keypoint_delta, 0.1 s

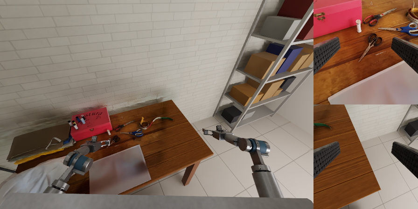R 393 745 573, -2 67 74, 100 1 2, 93. L -380 805 523, 1 69 73, 100 -2 1, 92. Base. Camera 941, 1 66 75, 100 -1 0

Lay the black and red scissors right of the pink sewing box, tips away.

L500500500500500500500500500 B510499492
